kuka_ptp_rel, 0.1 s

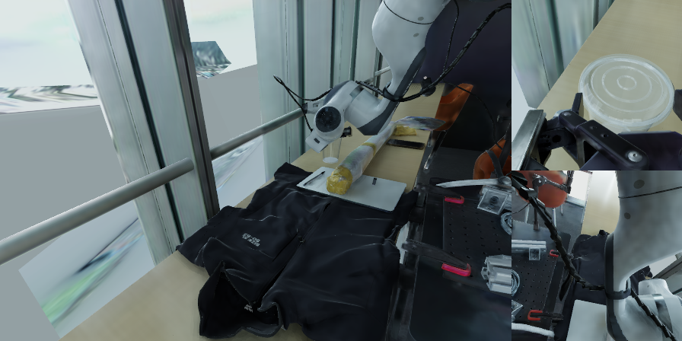R joints 3 53 -21 -93 -89 140 -42, 691 -320 118, 29 -86 -42, -94 -35 7, 87. Camera 328 621 443, 58 -70 -42, -79 -60 -8

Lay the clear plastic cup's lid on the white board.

PTP_REL {A1 -0.07, A2 0.40, A3 0.07, A4 0.33, A5 0.00, A6 -0.04, A7 0.11}
GRIP(77.9)
